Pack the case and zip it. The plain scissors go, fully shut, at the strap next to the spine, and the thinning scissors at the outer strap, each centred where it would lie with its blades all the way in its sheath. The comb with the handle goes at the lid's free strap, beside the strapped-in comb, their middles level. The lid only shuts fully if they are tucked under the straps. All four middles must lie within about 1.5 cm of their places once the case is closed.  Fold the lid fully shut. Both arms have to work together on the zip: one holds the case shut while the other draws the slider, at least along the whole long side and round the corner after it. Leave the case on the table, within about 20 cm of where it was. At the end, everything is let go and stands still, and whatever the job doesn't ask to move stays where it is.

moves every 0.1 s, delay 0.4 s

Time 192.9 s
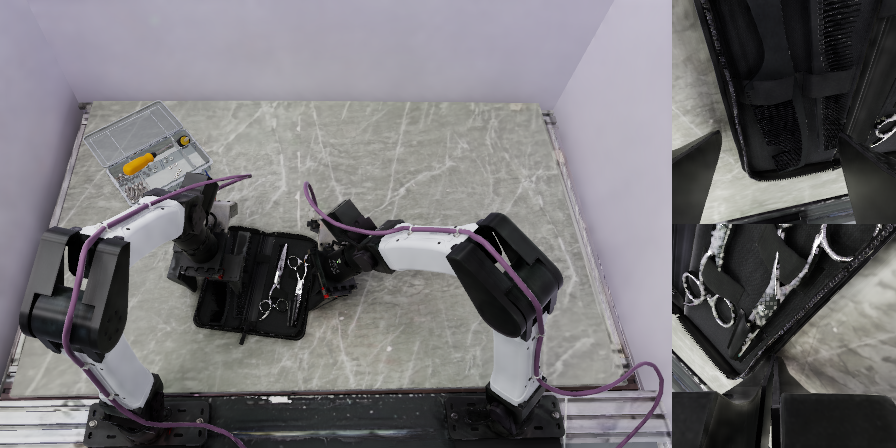C559 R498738351439579499574557536000 L454733358522597507597480485088

R501505498 L499509495
R502504499 L499509495
R501503499 L499508495
R501502499 L500505498
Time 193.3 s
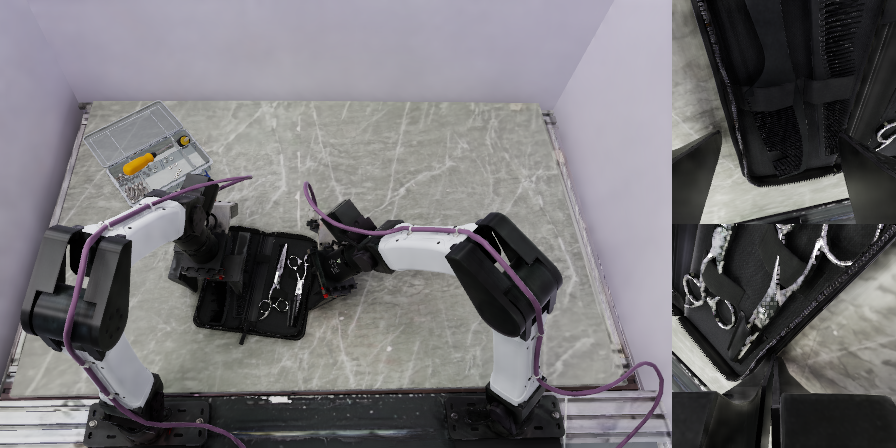C559 R498738351439579499574557536000 L455734358522597508597480485088

R501502499 L500505498
R501502499 L505505497
R502502499 L509505496
R501502499 L513505496
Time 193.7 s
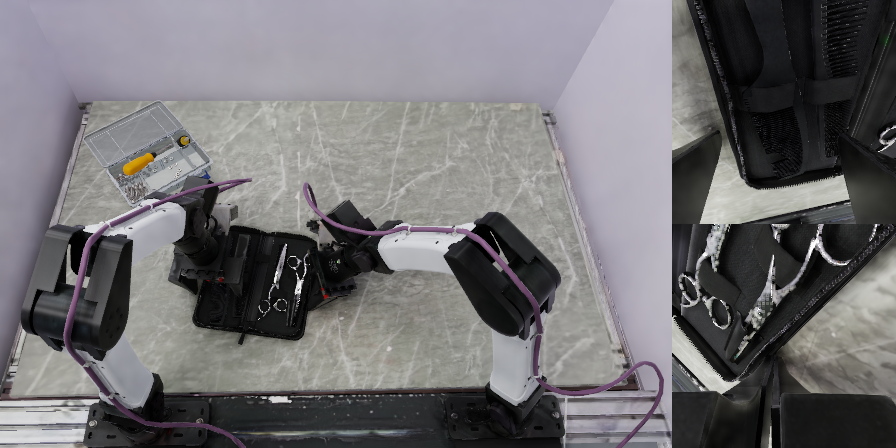C559 R497739351439579499574557536000 L454735357522597507597480485088

R502502499 L517505495
R502502499 L520504495
R502502499 L523504495
R502502499 L520503495499498496500
R502502499 L519503495498498495500
R502502499 L519496495498498493500
R501502498 L520490495498499492500
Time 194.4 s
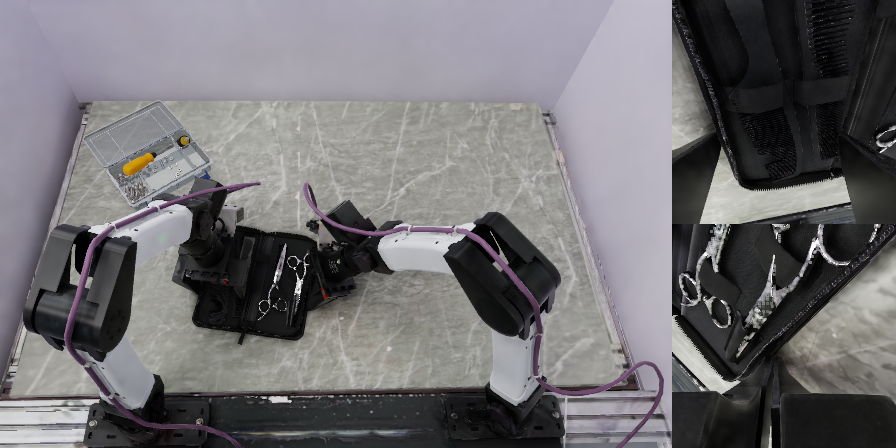C559 R497739351439579499574557536000 L456735357518598508597483483088

R502502498 L520483495498499492500
R502502499 L521476495498499492500
R502502499 L522467495498499492500
R502502499 L524458496499499492500
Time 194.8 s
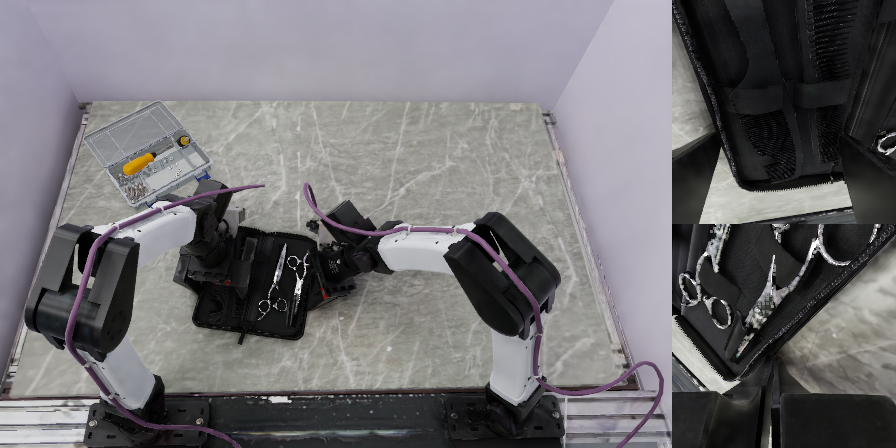C559 R497739351439579499574557536000 L456736357515598508598486483089

R502502499 L525453495499499492500
R502502499 L526452495499499492500
R502502499 L524463495499499491500
R502502499 L516474495499499494500
R502502499 L496488495499498497500
